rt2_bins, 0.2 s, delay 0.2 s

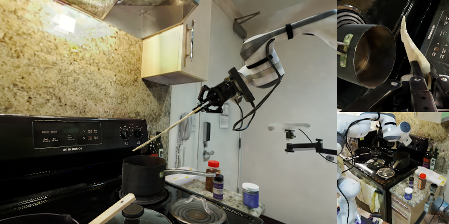R 548 -105 396, 65 49 -58, 50 29 81, 8. Camera 343 525 360, 46 -89 3, -89 -46 5

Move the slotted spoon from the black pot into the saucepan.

0 135 122 107 124 129 121 255
